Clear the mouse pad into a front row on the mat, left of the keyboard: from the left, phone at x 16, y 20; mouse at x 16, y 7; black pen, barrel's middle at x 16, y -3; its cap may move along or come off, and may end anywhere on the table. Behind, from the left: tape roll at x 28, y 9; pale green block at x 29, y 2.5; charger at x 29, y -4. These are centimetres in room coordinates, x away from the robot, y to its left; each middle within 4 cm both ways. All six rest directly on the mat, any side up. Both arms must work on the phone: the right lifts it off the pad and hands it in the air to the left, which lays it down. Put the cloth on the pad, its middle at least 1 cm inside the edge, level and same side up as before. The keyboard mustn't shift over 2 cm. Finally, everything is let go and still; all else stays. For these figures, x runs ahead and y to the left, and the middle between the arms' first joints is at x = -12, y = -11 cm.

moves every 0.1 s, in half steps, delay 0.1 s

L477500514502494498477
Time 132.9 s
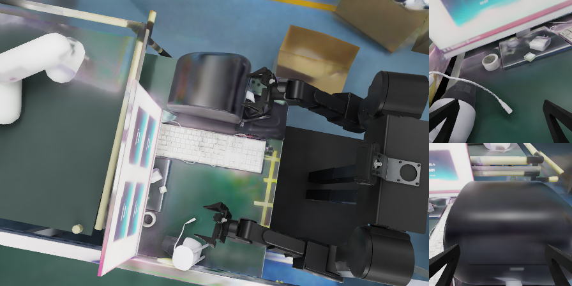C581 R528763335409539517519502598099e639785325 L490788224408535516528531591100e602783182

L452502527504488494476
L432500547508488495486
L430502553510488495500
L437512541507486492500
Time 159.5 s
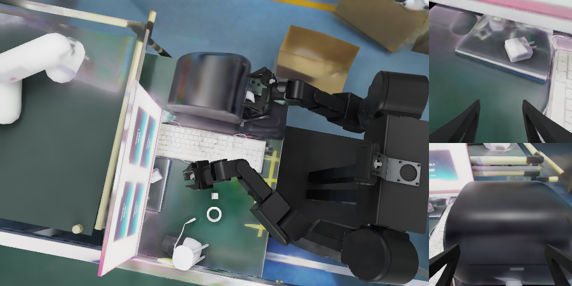C581 R528763335409539517519502598099e639785325 L475798262422561486482500598050e560777215

L449492516498492502500
L443492518498490502500
L446476526500494504500
L461496513e462470521
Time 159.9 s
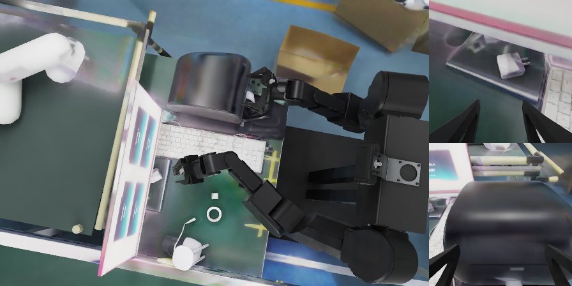C581 R528763335409539517519502598099e639785325 L466797265422560482477500597050e553773222

L470514498e471478506
L476512494494498502500
L478508494
L478504494
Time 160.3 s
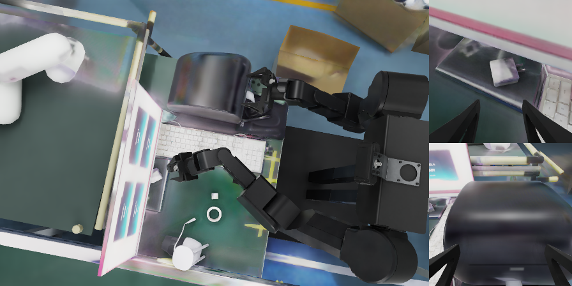C581 R528763335409539517519502598099e639785325 L462799266423561480475500597050e549769226

L480498501
L482498505
L482500503e476480502
L484498501e476480498
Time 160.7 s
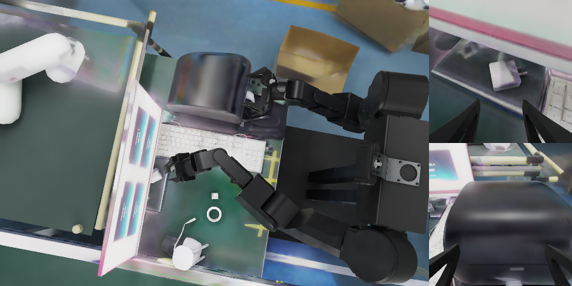C581 R528763335409539517519502598099e639785325 L459802267424562480475499597050e548768227

L482486497494500506500
L487486491496498506500
L491490491
L491490491
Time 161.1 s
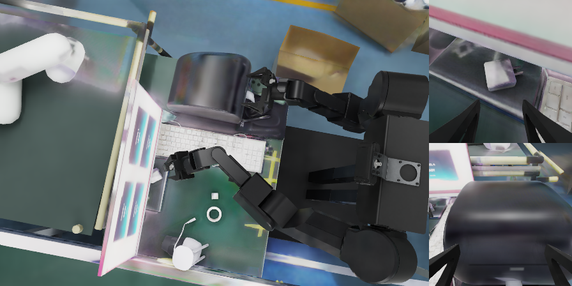C581 R528763335409539517519502598099e639785325 L459802268423561480475500597050e546766227

L492490493
L492492495
L494492498
L496496498
L498498496
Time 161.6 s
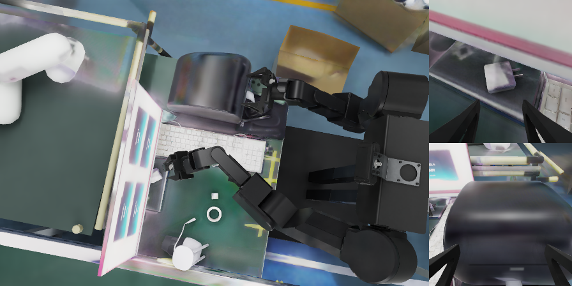C581 R528763335409539517519502598099e639785325 L458801268423560480475500597050e546766227

hold
hold
hold
hold
hold
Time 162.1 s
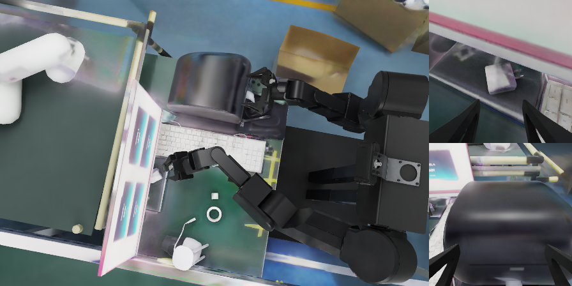C581 R528763335409539517519502598099e639785325 L458801268423560480475500597050e545766227

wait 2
L486512497500500500525
L474524494500500500525
L475532492502498494515
L480530493502498494500
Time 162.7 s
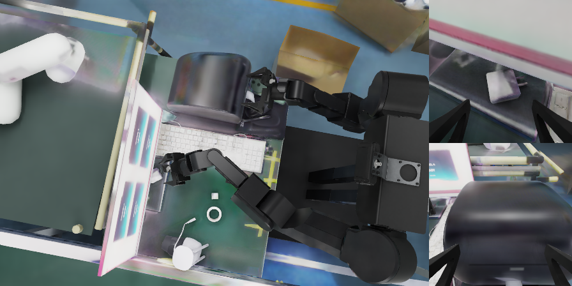C581 R528763335409539517519502598099e639785325 L454803265421558479475501597074e544765227

L488524501
L493520508
L495518512e483484507
L493514512e481482507
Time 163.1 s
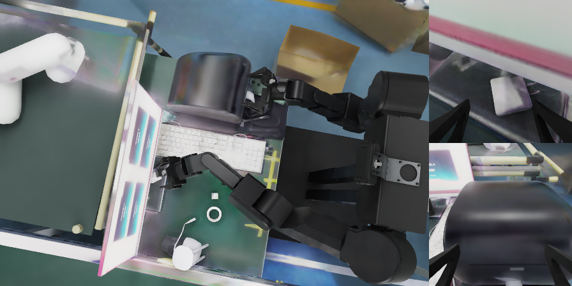C581 R528763335409539517519502598099e639785325 L451807263422559479474501597074e542763228

L488506503
L490510503
L496516502
L500512502
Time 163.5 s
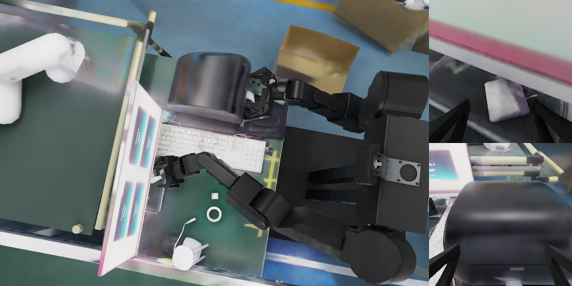C581 R528763335409539517519502598099e639785325 L448808263422558479475502597074e540761229

L503506508
L503502510
L503502510
L501500510
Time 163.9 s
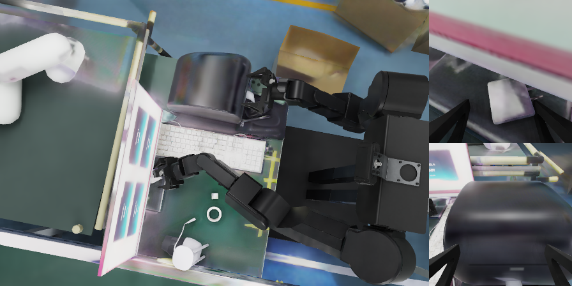C581 R528763335409539517519502598099e639785325 L448809262422559478474502597074e540760229

L501500510
L502500506
hold
hold
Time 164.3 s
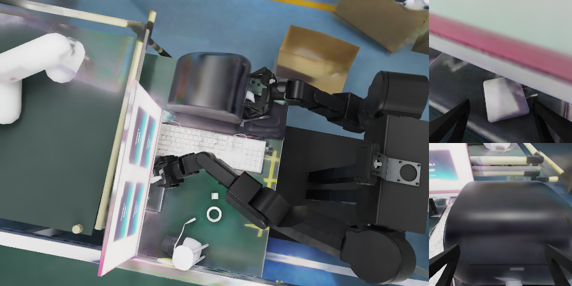C581 R528763335409539517519502598099e639785325 L448808264422560479474501597074e539760229

hold
L500502498500500500460
L500502498500500500460
L500502498500500500460
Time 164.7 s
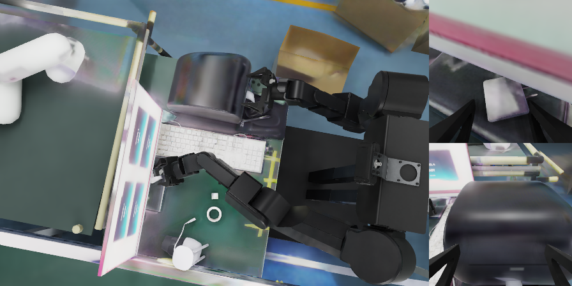C581 R528763335409539517519502598099e639785325 L448808264422560479474501597054e539760229

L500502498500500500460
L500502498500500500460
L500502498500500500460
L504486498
